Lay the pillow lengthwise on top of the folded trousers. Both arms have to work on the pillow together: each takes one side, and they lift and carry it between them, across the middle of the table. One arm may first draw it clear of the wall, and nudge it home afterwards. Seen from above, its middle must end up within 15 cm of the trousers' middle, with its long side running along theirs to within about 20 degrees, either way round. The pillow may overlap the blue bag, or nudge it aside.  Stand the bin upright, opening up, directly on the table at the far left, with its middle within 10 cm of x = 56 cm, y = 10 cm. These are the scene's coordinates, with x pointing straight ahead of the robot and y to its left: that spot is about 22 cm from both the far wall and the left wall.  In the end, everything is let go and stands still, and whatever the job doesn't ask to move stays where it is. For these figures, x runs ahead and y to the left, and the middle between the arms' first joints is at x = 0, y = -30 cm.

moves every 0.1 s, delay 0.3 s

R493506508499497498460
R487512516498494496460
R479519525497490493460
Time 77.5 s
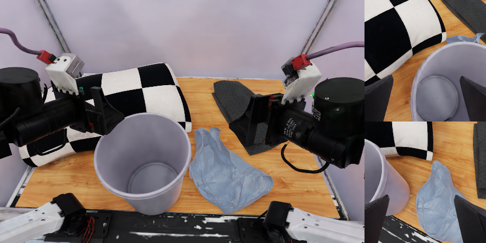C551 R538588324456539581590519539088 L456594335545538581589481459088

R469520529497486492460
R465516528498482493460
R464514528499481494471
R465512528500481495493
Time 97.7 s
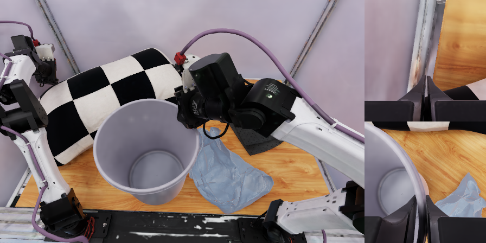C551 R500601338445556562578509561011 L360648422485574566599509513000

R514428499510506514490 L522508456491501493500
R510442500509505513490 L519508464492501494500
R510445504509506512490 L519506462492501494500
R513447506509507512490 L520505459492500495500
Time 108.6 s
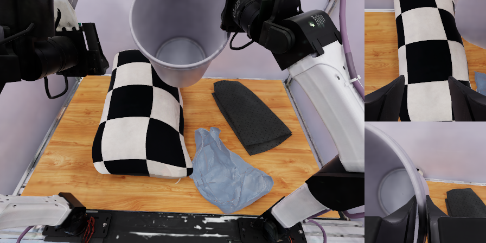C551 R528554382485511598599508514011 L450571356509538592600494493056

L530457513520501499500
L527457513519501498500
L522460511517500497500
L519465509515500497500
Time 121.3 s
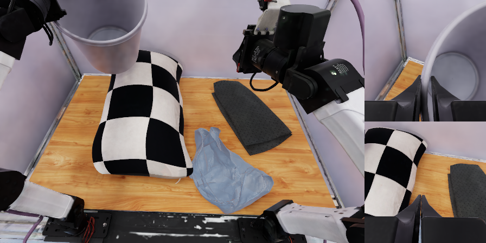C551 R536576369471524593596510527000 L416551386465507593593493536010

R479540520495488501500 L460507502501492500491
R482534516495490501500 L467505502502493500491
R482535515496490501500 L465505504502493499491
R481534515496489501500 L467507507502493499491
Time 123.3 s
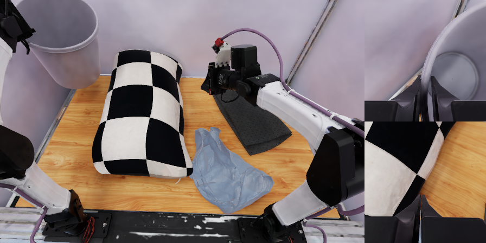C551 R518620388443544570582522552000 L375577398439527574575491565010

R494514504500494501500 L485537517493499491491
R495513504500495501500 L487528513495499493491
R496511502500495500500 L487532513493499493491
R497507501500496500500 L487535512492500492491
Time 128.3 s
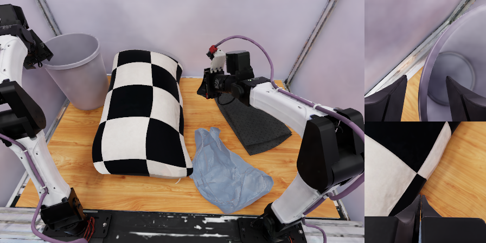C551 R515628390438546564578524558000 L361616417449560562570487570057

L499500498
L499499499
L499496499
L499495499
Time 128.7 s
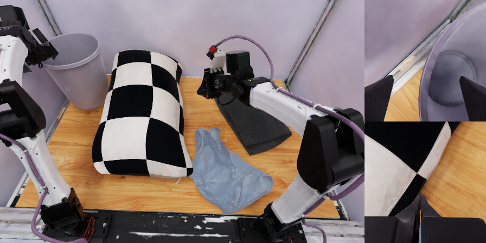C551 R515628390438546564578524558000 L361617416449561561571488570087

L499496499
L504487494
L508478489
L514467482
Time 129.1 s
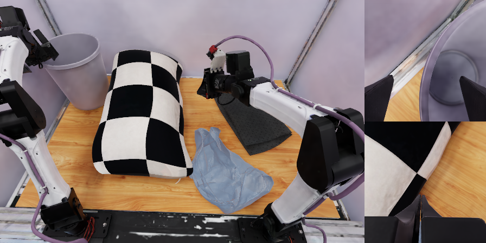C551 R515628390438546564578524558000 L361618416449561561572490569087

L517460476
L524458472502499495500
L529461470502499491500
L533477469503499484500
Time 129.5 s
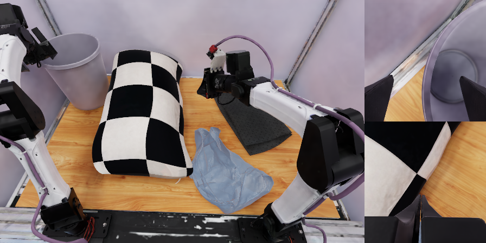C551 R515627390438545564578524558000 L362614414449560561571490569087

L537491471504500478500
L540504473504501473500
L542513475504501470500
L543516479504502469500
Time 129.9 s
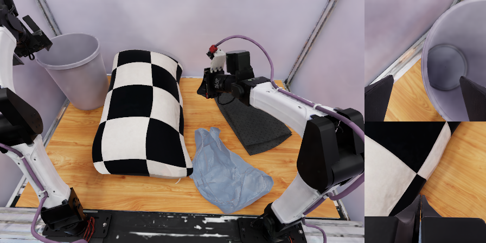C551 R515627390438545564578523558000 L369601406451559564570483569087

L541517479505501469500
L538513480506501469500
L537508481507500469500
R499505501499499500500 L537503485509500469500
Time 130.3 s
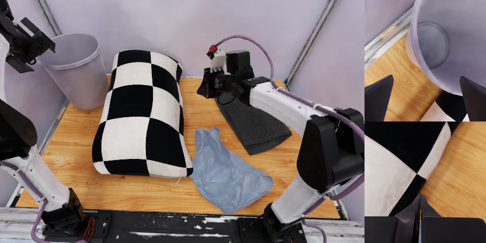C551 R515627390438545564578523558000 L380602398466565568566465567087

R498511502 L537503486509500469500
R496519503498498500500 L536509490509501469500
R495525504498497501500 L535513494509501469500
R493531505498495501500 L532522504509501469500
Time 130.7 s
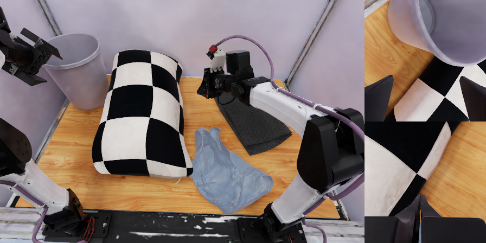C551 R515628390439546564578524558000 L391605390483568571554446565087

R492536505498494501500 L529529511509501469500
R491539503497493501500 L525533518509501470500
R491540500497493501500 L522534521510501472500
R492532498498493501500 L516521520510501477500
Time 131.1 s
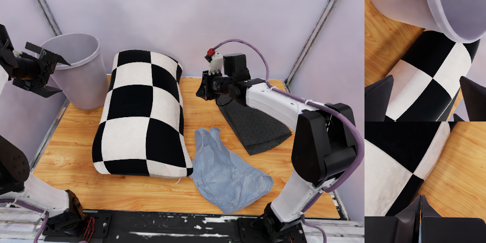C551 R515633393438547563578525558000 L400611386500566575538430561087

R493529497499493501500 L516519521510501478500
R493528498499493501500 L517521522511501477500
R494525497499494500500 L515523519508502480500
R495528496499494500500 L517532519506503478500
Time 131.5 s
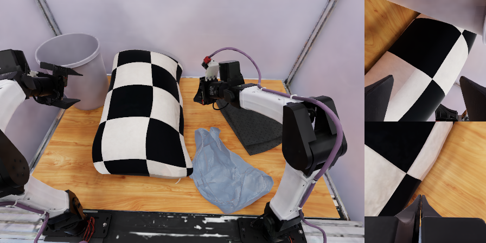C551 R513643395436550559576527559000 L406623389514560578520421558087

R495527496499494500500 L517532521506503478500
R495523495499494500500 L516529518506503480500
R495524495499494500500 L517532518505503481500
R495523494498494500500 L515528518505503483500
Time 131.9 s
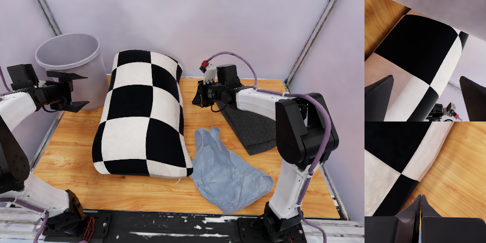C551 R512648396435550557575528560000 L409631393521551583506414551087

R495520495499494501500 L514525518506503485500
R496518495499494501500 L512524515504503487500
R496515495500495501500 L510520512503503489500
R496513496500495501500 L508517510502503490500
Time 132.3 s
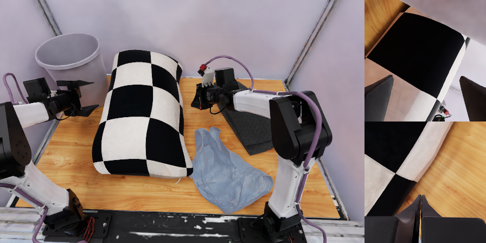C551 R511653397434551555574529561000 L412641397528544585493412548087

R496511495501495501500 L508516507501503491500
R496511495500495501500 L508516504500503492500
R497510495500495501500 L509517502499504493500
R497510495500495501500 L509517502498504493500
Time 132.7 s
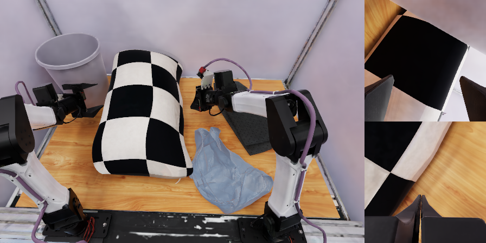C551 R510656397433552554573530562000 L413645401531538587487411544087

R497510495500496500500 L509519502498504493500
R497509496501496500500 L509521502497503493500
R496507496501496501500 L508519501497503494500
R496506496501496501500 L508516499497503494500
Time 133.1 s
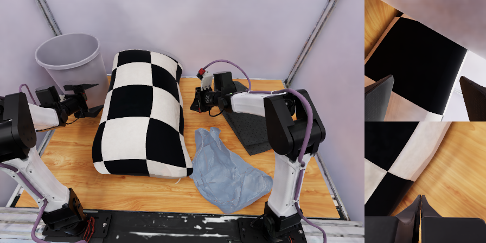C551 R510658397433552553572530562000 L414647403532535588485410542087

R497506495501496501500 L507514498497503495500
R497505495501496501500 L506514497496503495500
R497505495501496501500 L507515497496503495500
R497506494500496500500 L507515497495503495500
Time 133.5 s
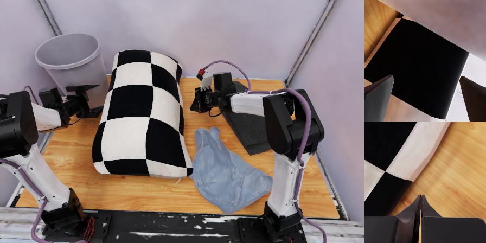C551 R510659397433552552572530563000 L414648404532534588484410541087

R499507494 L506514497496503495500
R500507494 L505509497497503497500
R500505495 L503503498
R501504497
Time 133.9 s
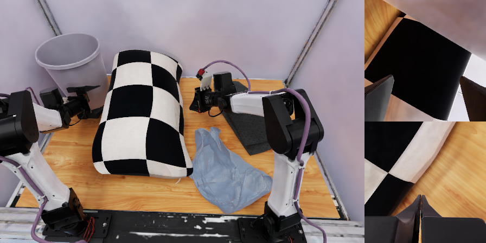C551 R509659397431550552570529565000 L415650404534535587482411542087

hold
hold
hold
R494508499 L505508501
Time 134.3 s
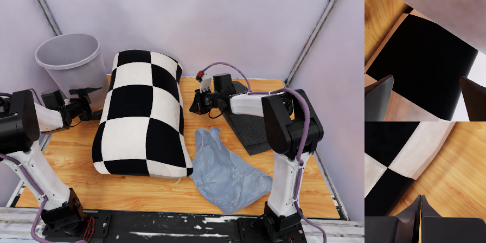C551 R509660396430551550569530566000 L416652403537535586481412544087

R487517499 L512516501
R481525499 L518525502
R476530499 L521532503
R477519500 L515521505501497501500
R482506503501504501500 L508507506503495502500
R482488506504503504500 L510494505505498501500
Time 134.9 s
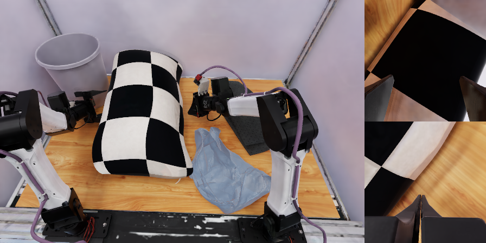C551 R507666396430552548568530567000 L421657402540537584482413546087

R479477507506501506500 L517490502505503500500
R475469507508499508500 L521487500506506500500
R469461506510496510500 L524484498507509499500
R468455507511496511500 L524480498509510500500
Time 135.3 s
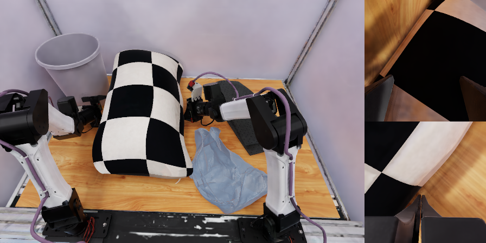C551 R502671394430553547568530567000 L425662403538538584480415548087

R466449509513495513500 L525476499511511500500
R469447508513495511500 L526476499511510498500
R471445508513495510500 L528476499511510497500
R474442508513495508500 L530476498510510496500
R477439508513495507500 L532478497509511495500
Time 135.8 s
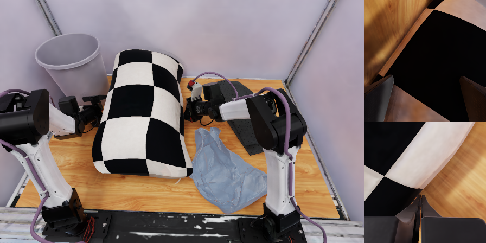C551 R501671395430552548568530567000 L426662403538538584480414547087

R479434507513495506500 L534477496508511493500
R481428506513495505500 L536476495508511492500
R479428507513494506500 L534478495507511492500
R476429509514494508500 L531479495506510493500
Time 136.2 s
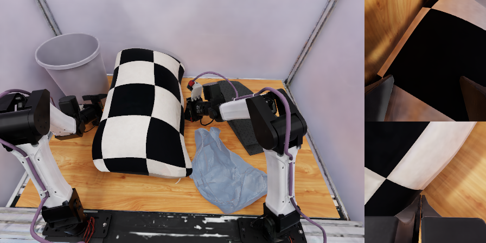C551 R502671395431553548569529567000 L427660404538534586480413544087

R473431510515494509500 L528480496506510494500
R471433510515494510500 L526481495506510495500
R471433511515494511500 L526481496506510495500
R470432511516494511500 L526481496506510495500
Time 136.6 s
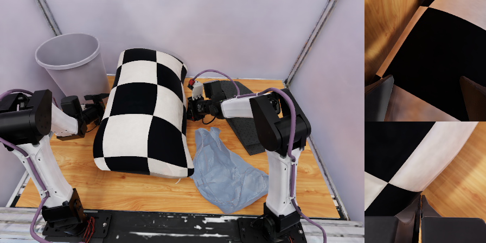C551 R504669394433558547570528566000 L429659403540533586478413543087

R470432511516494511500 L526481496506510495500
R470432511516494511500 L526481496506510495500
R470432511516494511500 L525481496506510495500
R470432511516494511500 L525481496506510495500
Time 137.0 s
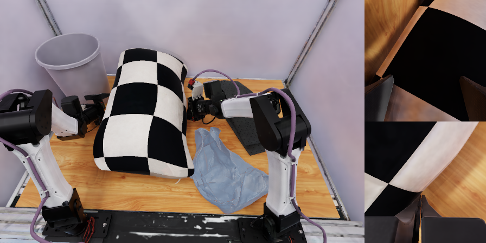C551 R504670393434558547570527565000 L429659403540533586478413543087

R470432511516494511500 L525481496506510495500
R470432511516494511500 L525481496506510495500
R470432511516494511500 L525481496506510495500
R500500500500500500500 L500500500500500500500
hold
R498498500
R495494501 L502496500
R494494500 L503494500
R494494500 L503495500
R495493501502495502500 L503495501
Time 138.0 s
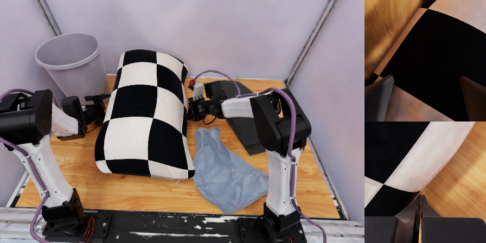C551 R505670393434559547571527565000 L429661403539534585478413545087

R495493501502492504500 L502495502502502501500
R495491502503485506500 L502496503502502502500
R495490503502480508500 L501496504502503503500
R495488505503477509500 L501497506502503504500
R495486504503475509500 L500497507502503505500
R493486501503480507500 L501498507502503504500
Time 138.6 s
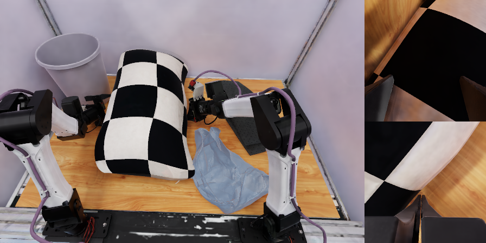C551 R505671393431558543566528569000 L429660403539534585478413545087

R492488498502486505500 L503498506502502503500
R485484495502490505500 L511497503502505502500
R479479495503491506500 L519496501502507501500
R474472496505490508500 L524492499503510500500
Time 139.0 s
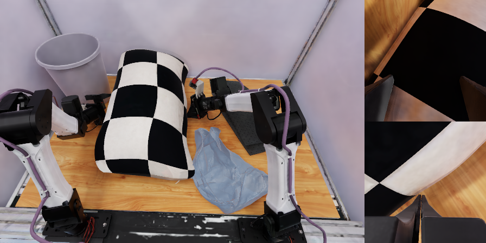C551 R505670396420552531551530581000 L429660404540534585480413544087

R470465497507489510500 L528489498504512499500
R468460498509488511500 L528485499506512499500
R466455499510488512500 L528480499508513499500
R468454499510488510500 L529481499508513498500
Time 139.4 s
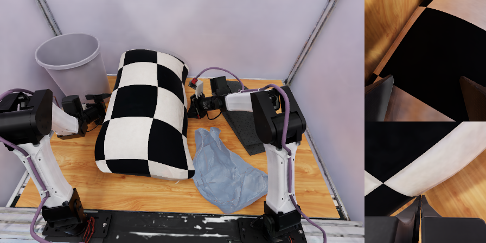C551 R505669395419551530549529582000 L430660404541534585481412544087

R469452499510488509500 L529481499508513497500
R470449499510488508500 L529481499508513496500
R471447499509489508500 L530481499507513495500
R472444498509489507500 L531481498506513494500
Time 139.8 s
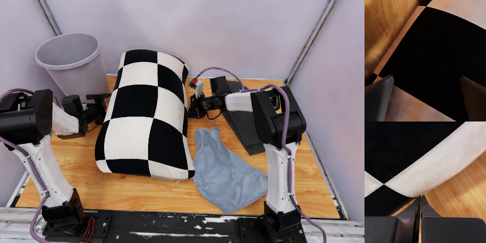C551 R505669395419551530549529582000 L430660404541533585481412544087

R473441498509490507500 L533479497506513494500
R473437498510490506500 L534476496506514493500
R474432498511490506500 L535474495506514492500
R473434498511491507500 L534475494506514492500
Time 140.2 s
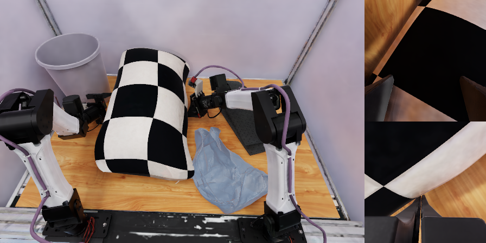C551 R505668395420553528548529583000 L430659404541532586480411542087

R473428497512491507500 L536471493506514492500
R472431497512491508500 L535473493505514492500
R471434498512491509500 L534474492505514493500
R471429497512491509500 L535470491506515493500
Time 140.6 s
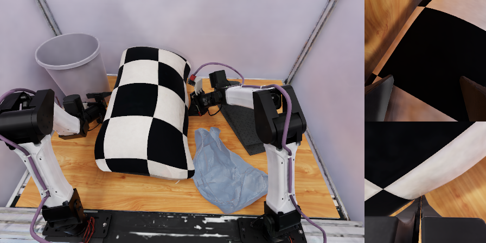C551 R506666395422557526548529583000 L431658405542530586478411541087

R470431497513491510500 L534470491506515494500
R470432498513491510500 L534470491506515494500
R469435498513490511500 L533471491507515494500
R469427497513490510500 L535462489507515494500
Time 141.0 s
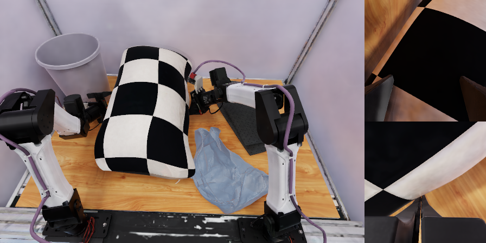C551 R507664394423559525549528582000 L432657405542530586476412542087

R469428498513490510500 L535463489507515494500
R469429498513491510500 L535463489507515494500
R469434497513491511500 L535467489507515495500
R470429495512491510500 L538464487506516494500
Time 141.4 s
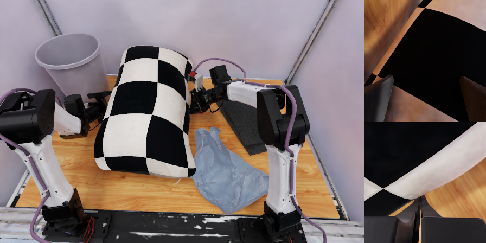C551 R508662394424560525549528583000 L432657405542529586475413542087

R470431495512491510500 L537466487506516494500
R469432495512491510500 L536466487506516494500
R469435495513491511500 L536469487506516494500
R470425494512490510500 L538459486506516494500
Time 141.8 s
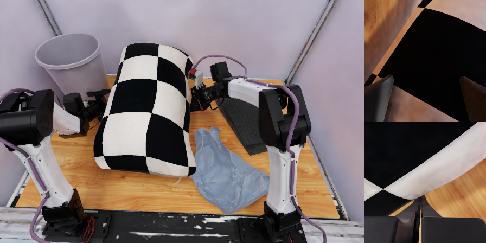C551 R508658394425561525549527583000 L433654405543528586474412541087

R470427494512490510500 L538460486506516494500
R469428494512490511500 L537461486506516494500
R469436494512491511500 L536466486506516495500
R471429491511491510500 L539461485505516494500
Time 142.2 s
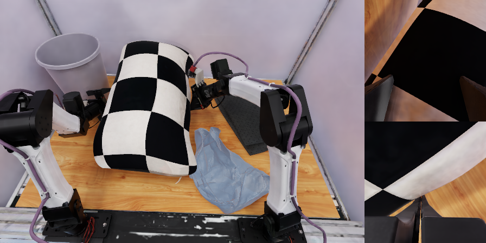C551 R508655394425562525550526583000 L433652405543527586473413540087

R471431491511491510500 L539463485504516494500
R470431492511491511500 L538463485505516494500
R473421491512491512500 L540448484506516495500
R473427491511491512500 L540453484505516496500
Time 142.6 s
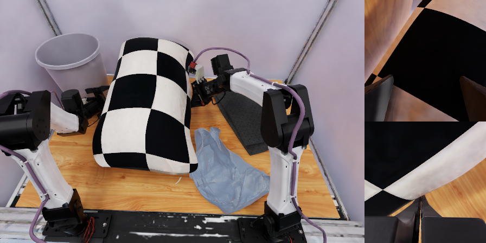C551 R509651394426562525550526583000 L434648405543526587472413540087

R472430491511490512500 L539457485505516496500
R475420490512491513500 L542445485506516496500
R474427490511490513500 L541453487505516496500
R473431491511490513500 L540457488505516496500
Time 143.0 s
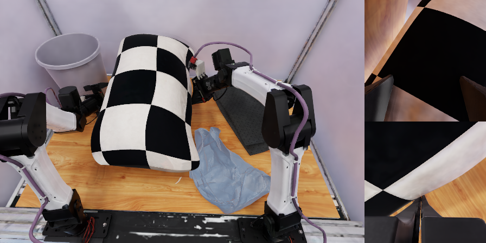C551 R509646394426563525550525583000 L434643404543525586472413540087

R475420489512490514500 L541441487507515497500
R473425488511490514500 L540448488506515497500
R472429488511490514500 L539452488506515497500
R470436488512490514500 L537459489507515497500
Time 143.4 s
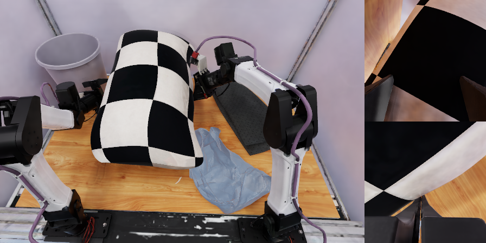C551 R511641394427563525550525583000 L435638403544526586472413540087

R473427484511489515500 L539449487506515498500
R473429484510489514500 L538451487506515498500
R472429485511489515500 L538451487507515498500
R470435486511489515500 L536456488509515498500
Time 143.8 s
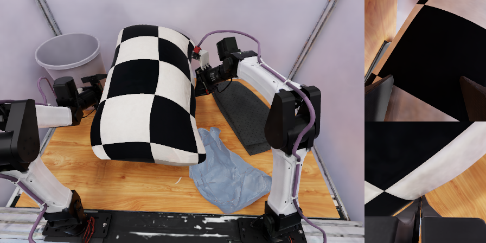C551 R512637394427563527551524583000 L437633402544526586472413540087

R473429482510488515500 L538449487508514498500
R473433483509488515500 L538453487507514498500
R472433484510488515500 L537453487508514498500
R473428482510488516500 L538442486508514499500
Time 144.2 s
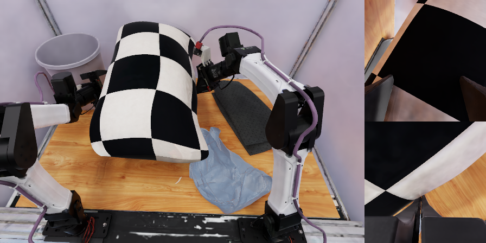C551 R513632394427562527551524582000 L438628402544527586473413541087

R472434480509488516500 L537450486507514499500
R471436480509487516500 L536453487507514499500
R469442481509487516500 L534459486509513499500
R467445480508487516500 L532465487508513498500
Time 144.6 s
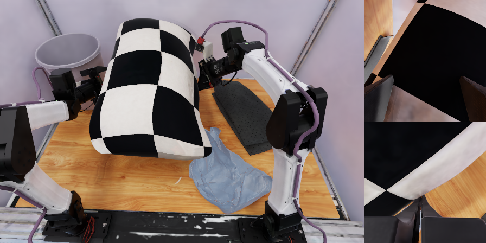C551 R514628394427562528552523582000 L439624402545527585473413542087

R467446480508487516500 L532466488508513498500
R467445481509487516500 L532466488508513498500
R467445481509487516500 L532465488508513498500
R467445481509487516500 L532465488508513498500
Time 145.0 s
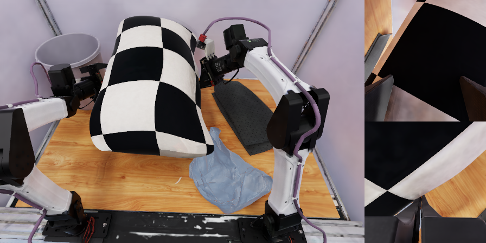C551 R515626394427562529552523582000 L440621401545528585474413542087

R471445481509487516500 L536464487509514498500
R475444481509488516500 L540462487509514498500
R484442481509489517500 L548458485510515497500
R491441481509490517500 L555455483510516497500
R501439480509491518500 L564451481511517496500
R492442478509490518500 L556453482511516497500
R495446476508490519500 L558453482511516497500
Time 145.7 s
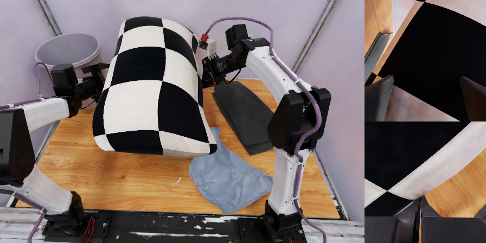C551 R518626395428563530554523581000 L443621401546528584474414543087

R497450476507490519500 L560454482511516497500
R504452477507490520500 L566454482512516497500
R495451480508489519500 L557455483511515497500
R489452479508488519500 L551457483511514497500
